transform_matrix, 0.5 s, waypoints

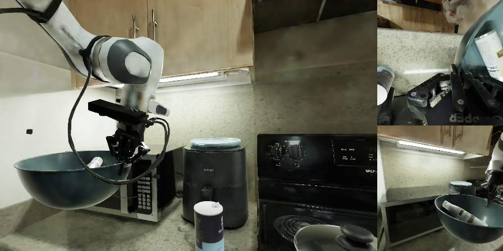R 399 89 268, -4 27 -96, -8 96 27, 6. Camera 10 -272 391, 92 38 -1, 38 -92 -2
matrix: -0.996 -0.080 -0.038 0.399 -0.088 0.958 0.273 0.089 0.015 0.275 -0.961 0.268; gripper: 0.006

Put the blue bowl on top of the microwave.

matrix: -0.934 0.347 0.089 0.375 0.358 0.902 0.240 0.108 0.003 0.256 -0.967 0.385; gripper: 0.000
